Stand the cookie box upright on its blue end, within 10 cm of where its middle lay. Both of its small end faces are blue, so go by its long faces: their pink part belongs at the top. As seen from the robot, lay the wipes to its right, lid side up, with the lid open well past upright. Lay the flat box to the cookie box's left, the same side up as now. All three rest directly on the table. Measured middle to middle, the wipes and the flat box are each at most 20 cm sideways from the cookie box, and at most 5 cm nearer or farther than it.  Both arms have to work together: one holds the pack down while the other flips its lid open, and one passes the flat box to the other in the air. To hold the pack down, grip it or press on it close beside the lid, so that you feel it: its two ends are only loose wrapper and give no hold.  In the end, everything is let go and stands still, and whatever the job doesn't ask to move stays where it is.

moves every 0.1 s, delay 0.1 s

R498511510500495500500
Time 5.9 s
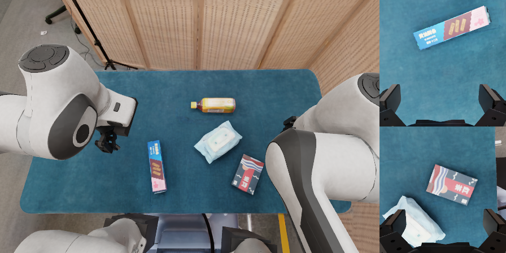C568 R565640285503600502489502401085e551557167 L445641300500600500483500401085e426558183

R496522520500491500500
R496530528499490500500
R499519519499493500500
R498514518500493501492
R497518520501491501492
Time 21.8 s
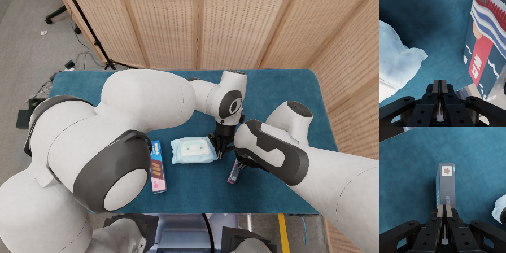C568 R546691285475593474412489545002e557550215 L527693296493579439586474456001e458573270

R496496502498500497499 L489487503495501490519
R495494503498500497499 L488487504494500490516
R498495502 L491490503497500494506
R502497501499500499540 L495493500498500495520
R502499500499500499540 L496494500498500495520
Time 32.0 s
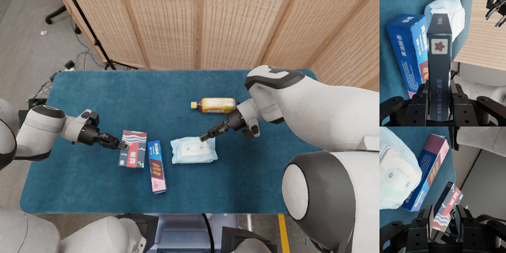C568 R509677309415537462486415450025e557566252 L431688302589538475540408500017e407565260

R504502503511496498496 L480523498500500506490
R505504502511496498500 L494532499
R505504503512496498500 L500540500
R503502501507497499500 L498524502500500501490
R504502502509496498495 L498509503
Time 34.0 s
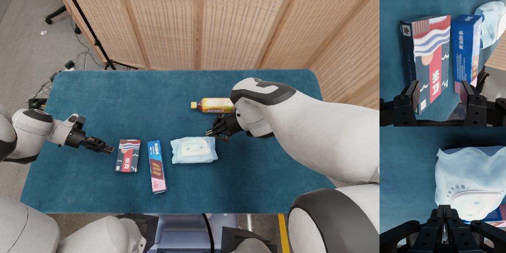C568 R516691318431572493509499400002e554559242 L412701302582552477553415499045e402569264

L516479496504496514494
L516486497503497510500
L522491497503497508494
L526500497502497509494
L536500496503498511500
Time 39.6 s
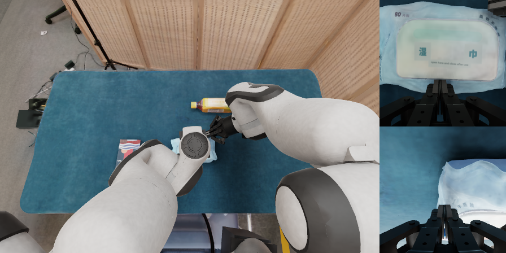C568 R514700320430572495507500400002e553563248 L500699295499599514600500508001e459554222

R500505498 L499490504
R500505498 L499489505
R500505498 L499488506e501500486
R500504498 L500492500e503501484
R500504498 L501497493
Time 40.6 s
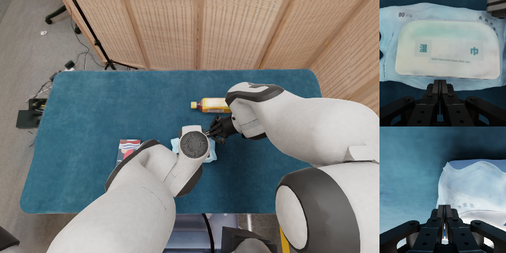C568 R514700320430572495507500400002e553563249 L500697296499599514600500508001e458553220

R500504498 L499486508
R500504497 L499481513
R500504497 L499481516
R500504497 L499483519
R500504497 L498486518
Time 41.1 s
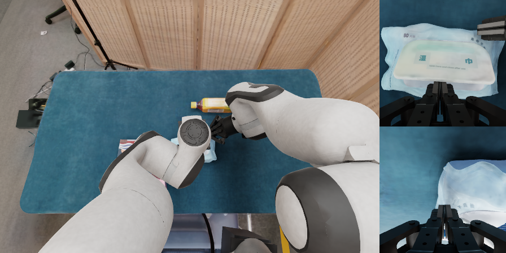C568 R514700320430572495507500400002e553563249 L499689302499599514600500508001e457553217

R500504497 L498489521
R500504497 L497492521
R500504497 L499497513
R500504497 L500502510
R500504497 L500504510
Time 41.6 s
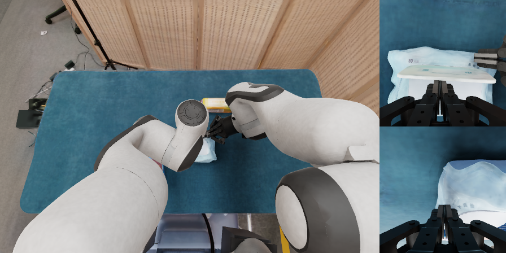C568 R514700320430572495507500400002e553563249 L498685310499599514600500508001e456553220

R500504497 L500503513
R500504497 L500502510
R500504497 L501504505
R500504497 L500506503
R500504497 L500506504
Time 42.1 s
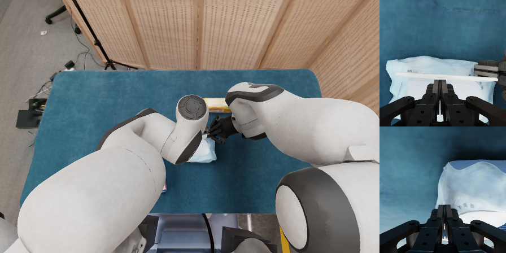C568 R514700320430572495507500400002e553563249 L498687315499599514600500508001e455553227

R500504497 L499506505
R500504498 L500506505
R500504498 L500504503
R500503498
R500503498
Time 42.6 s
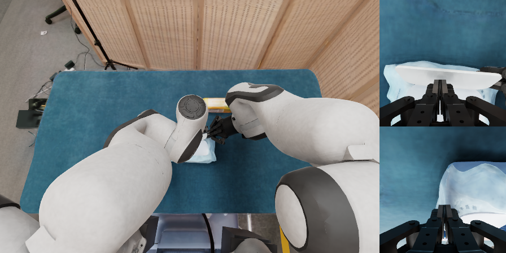C568 R514701320431572495507500400002e553563249 L498690317498599514600500508001e458554229

R500502498
R500502498
R500502498
R500502498
R500502498
R500502498
R500502498
R500502498
R500502499
R500502499
R511492501
R522482503501499499499 L499501501
R530473505501498499499
R518469502504493497499 L500504504
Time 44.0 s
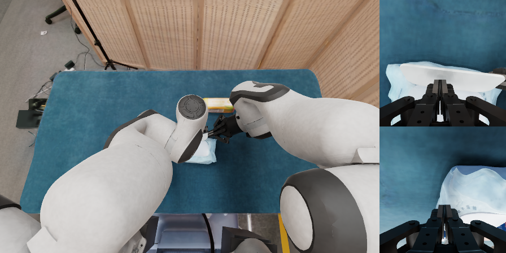C568 R520697321431573495509501400002e554562247 L498690317498599514600501508001e459554229

R506473500507488494499 L501506507
R499475499509486493499 L500504507
R500477498509486493499 L501501503
R500482497508488494499 L498487497
R499490499504495497499 L495486495
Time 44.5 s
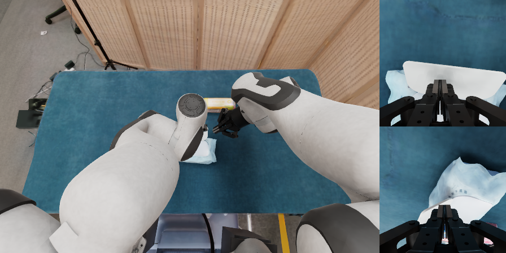C568 R523686320440579491530511405002e554557237 L498691319498599514600501508001e462556230

R497492498503496497499 L494484493
R501495500503497498499 L492488495
R497489499504495497499 L491481492e500497470
R498493499503497498499 L494485492e507500471
R495492497504495497514 L482488495500501500514
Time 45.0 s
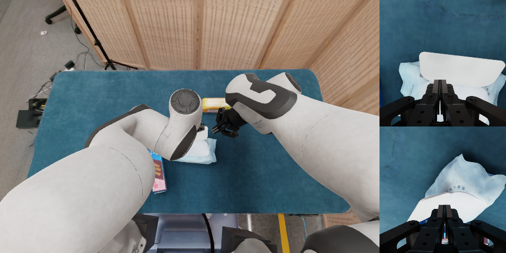C568 R521682319446584490541516410002e553555232 L494682316499599514600500508001e452552224

R492493495505492496505 L471495494498501500509
R489491493506491495500 L461494496498501499509
R486492491506491496504 L465493494498501500513
R484496489506491496508 L468494493498501500510
R482498488507492495500 L465496495498501500506
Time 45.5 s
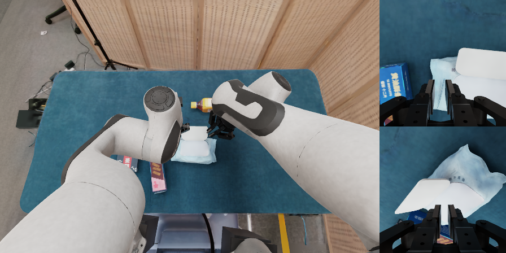C568 R516680315453588490556521420013e552553227 L479678314499599512600500506017e454553212

R489497494505496497500 L478499497
R489497493504495497509 L480498495499500500509
R487498492505493497509 L474496495499500500509
R477498487506491495505 L461495495498501500509
R486498491504495497500 L478499496
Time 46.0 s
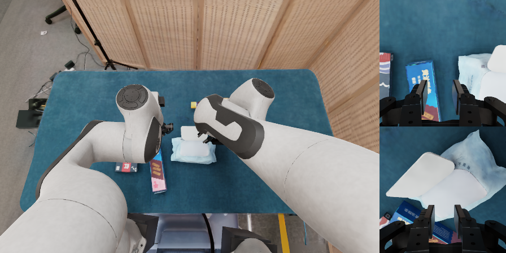C568 R508681309461592493568524431023e550552222 L464675312499599510600500506029e453553206

R490497494504496497508 L482499496499500500510
R488498493505493497509 L474497495499500501510
R477499486506491495506 L461495494498501501507
R485498491504496497500 L476498497
R490498494504496497509 L480498498498501500509
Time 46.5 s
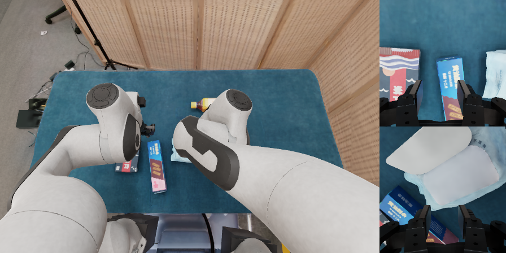C568 R499681303468595496578524443032e548551218 L450673311499600508600501504039e453554202

R487498492505493497509 L473497496498501500509
R476498487507491496505 L460495495498500500506
R485497492505496497500 L476498496
R490498494504496497508 L481499496499501501509
R487498493505493496509 L474497496498501501509
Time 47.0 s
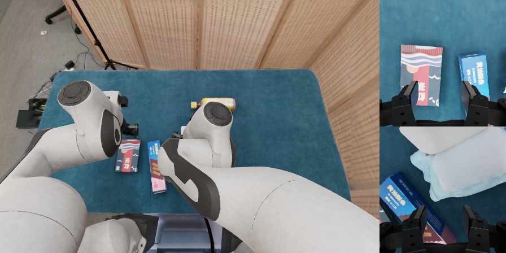C568 R491682298473596500586524455042e546550215 L437671309500600507600500503048e453554201

R477499487506491496506 L460496494498500500509
R486498491504496498500 L475498496
R490498494504496497508 L480498497498501500509
R486497493506493496508 L474497496498501501509
R476498486507491495505 L461495496498500501506
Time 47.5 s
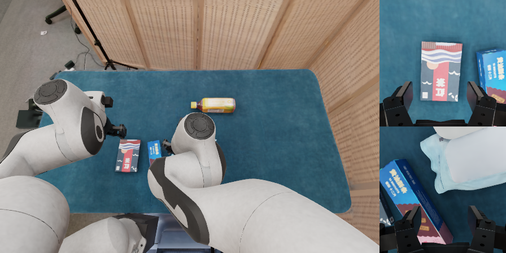C568 R484682293479598505593521469055e545550213 L424669307500600505600500502063e452554202

R486499492504496498500 L476498497
R491498496504497497509 L481499497498501500510
R486498494505493496509 L473497496498501500510
R476499487506491496506 L460496495497500500507
R485499493504496498500 L476498498
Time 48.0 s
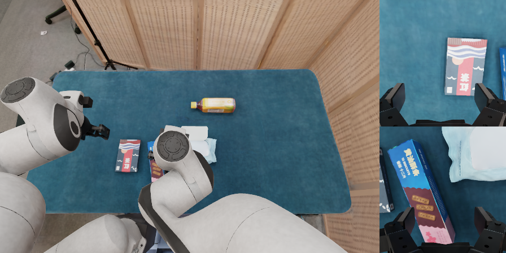C568 R474682287485598511597517485066e543551212 L408667305499600503600501502076e451553205

R491501498504496498508 L481499499498501500509
R488503495506493496508 L474497496498501500509
R480504490507492496500 L461496494498501500506
R488502495504496497500 L476498497
R492507500505494496500 L495501500
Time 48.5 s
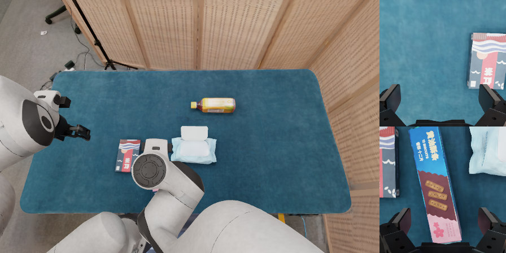C568 R467684281488598518599512499074e541551213 L394665304500600501600500500085e448551209

R491513500507491495500 L503502499
R489514496506493497500 L500501498
R495511502504495498500 L499502498
R500508507504496498500 L499501498
R499510504504497498500 L499501499
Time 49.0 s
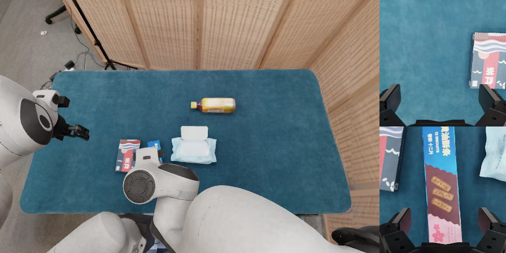C568 R464690279491597524599506513074e539553220 L394665304500600501600500500085e448551210

R499508503503498499500
R499504504503499499500
R499504505503499499500
R499506504502498499500
R499506504502498499500
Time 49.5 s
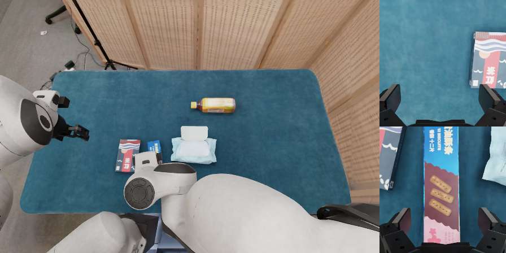C568 R464695279493596528598502520074e537555225 L394665304500600500600500500085e448551210

R500503505
R499500504
R499498504
R499498504
R500498504
R500498504
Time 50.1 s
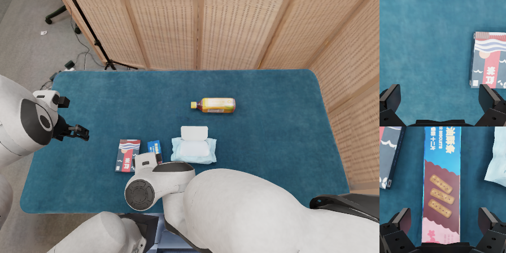C568 R463697280493595529598501521074e536556228 L394665304500600500600500500085e448551210

R500498502
hold
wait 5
R498515500501501499500
R496530501500502499500
R494535502500502500500
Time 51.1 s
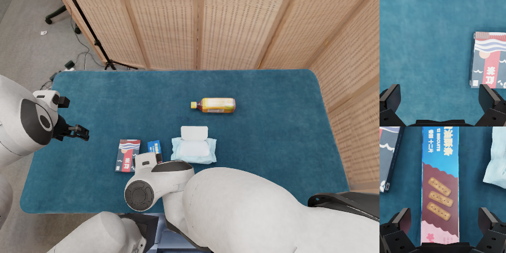C568 R463700280494595530598500520074e535557229 L394665304500600500600500500085e448551210

R496526505
R498517502
R498513498500500501492
R498511500499500500492
R498504502500500500460
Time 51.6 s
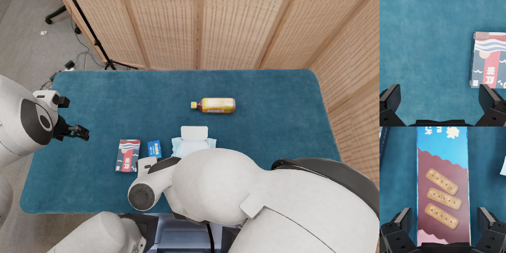C568 R463711280495595530598500518071e529563239 L394665304500600500600500500085e448551210

R499501501500500500460
R499500500500500500460
R500500501500500500460
R500501500500500500460
R500501500500500500460
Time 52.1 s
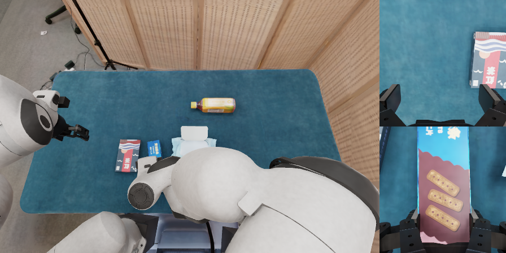C568 R462711281495595531598500518045e528563240 L394665304500600500600500500085e448551210

R499486502496501500460
R499484502495502500490
R500471503493502499490
R501481498495501499490
R499476502492502498490
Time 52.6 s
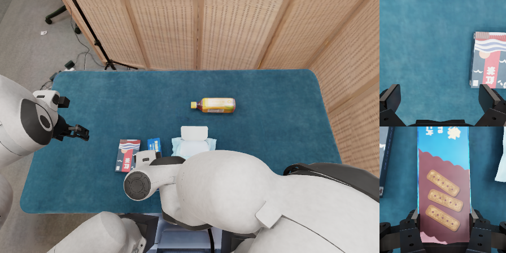C568 R462704282496597524599500515045e532560237 L394665304500600500600500500085e448551210

R499483502492503499490
R498473504487504499490
R496471505484506499490
R496470507481506498490
R495475509481506499490
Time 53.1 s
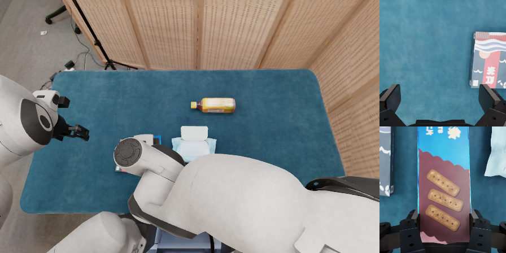C568 R461692284500600503600500506045e537557233 L394665304500600500600500500085e448551210

R495481507481507500490
R495482509481507501490
R495480510481506501490
R495481510481506502490
R496483510481507502490
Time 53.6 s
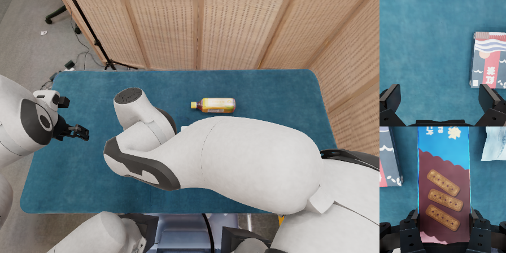C568 R459682288498595469600499493045e540561242 L394665304500600500600500500085e448551210

R496485511482507503490
R496485511482506503490
R496486512482506504490
R497487512482507504490
R498490513482507505490
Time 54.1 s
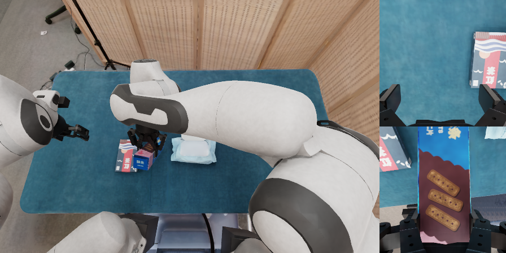C568 R458676294488579440598499480045e542571257 L394665304500600500600500500085e448551210

R498490512482507505490
R497493512483507505490
R498495513483507505490
R499499512484506506490
R499501511486505506490
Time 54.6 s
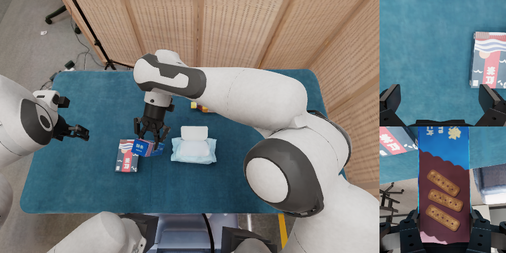C568 R457673300473555421594499467045e546585269 L394665304500600500600500500085e448551210

R499502509490504504490
R498500506492503503490
R498499506493503504490
R499501506492504504490
R501503507492504504490
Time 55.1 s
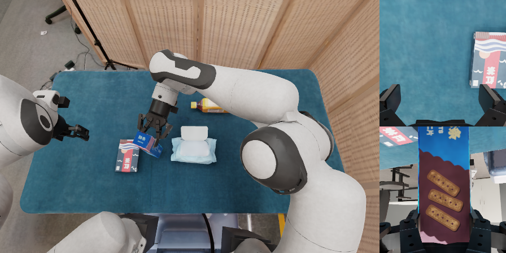C568 R457675303464538415592499461045e548596276 L394665304500600500600500500085e448551210

R500501505494502503490
R499499503
R498497501
R499496501
R500497501
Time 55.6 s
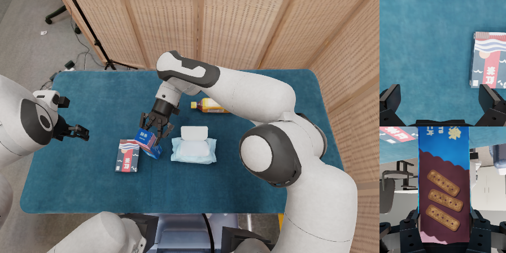C568 R457676305461531413591499458045e548601278 L394665304500600500600500500085e448551210

R501497501
R500498500
hold
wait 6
R500507500
R500513500
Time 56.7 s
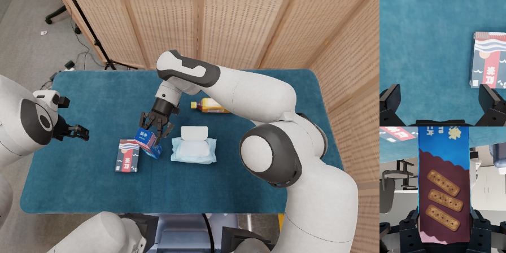C568 R457676305460530413591499458045e549601278 L394665304500600500600500500085e448551210

R500516500
R500513501
R500507502
R500505501
R500505500
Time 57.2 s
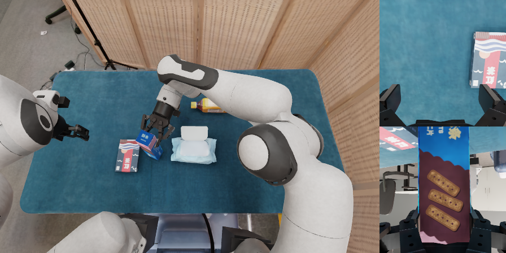C568 R457681305460530413591499458045e548604279 L394665304500600500600500500085e448551210

R500505501
R500503501
R500502501
R500502501500500500535
R500502501500500500535
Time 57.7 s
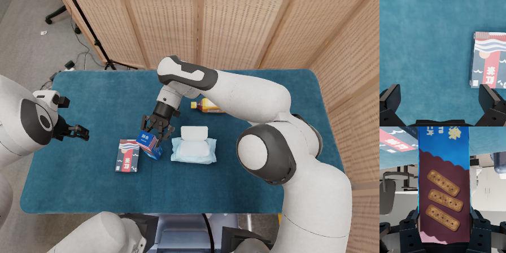C568 R457682305460530413591499458045e548604279 L394665304500600500600500500085e448551210

R501501501500500500535
R501501501501500500527
R503498506501500500518
R506496511500500500510
R511490520
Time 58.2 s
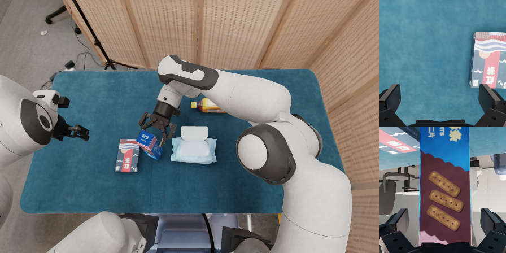C568 R457682305460531414591500458079e548604280 L394665304500600500600500500085e448551210

R513487526
R508491518
R505485511
R503479509
R505467512
